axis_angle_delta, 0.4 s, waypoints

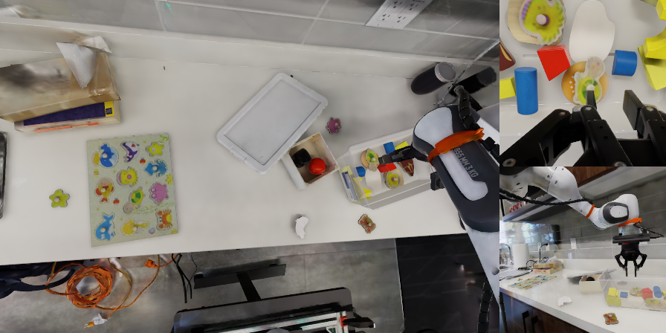R 571 -330 106, -3 1 -100, -25 97 2, 32. Camera 454 200 700, 16 -17 -97, -4 -99 17

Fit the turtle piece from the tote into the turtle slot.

position: 1.0 -0.9 -0.5; rotation: -0.25 -0.82 0.52 2.3; gripper: 3.1
